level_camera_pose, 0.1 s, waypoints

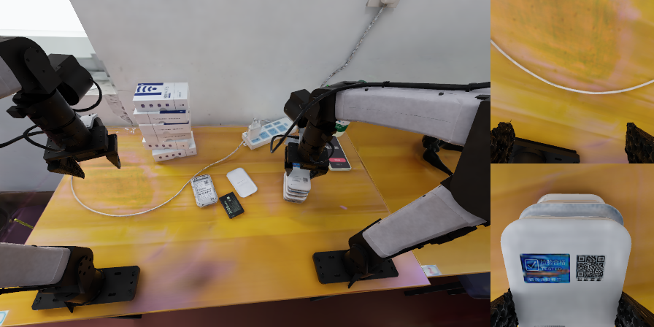R 183 467 340, 1 100 0, 99 -1 -14, 63. L -316 392 283, 1 100 0, 92 -1 38, 76. Camera 553, 4 78 62, 100 -6 0
R546617335501600500599499486063 L421598321501600500592499538076

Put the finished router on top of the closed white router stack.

R546618335501600498599499488056 L421598321500600499592500538076
